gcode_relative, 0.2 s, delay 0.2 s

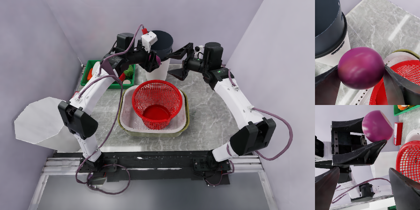R 380 -68 391, 55 81 -22, -13 -18 -98, 86. L 440 7 350, 56 -74 -36, -79 -61 3, 67. Camera -124 7 864, 51 -3 -86, -2 -100 2

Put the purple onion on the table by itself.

T1 G91 G1 X0.0 Y0.0 Z0.0 A0.0 B0.0 C0.0 S85.4
T2 G91 G1 X0.3 Y0.1 Z0.5 A0.2 B0.2 C0.2 S27.0
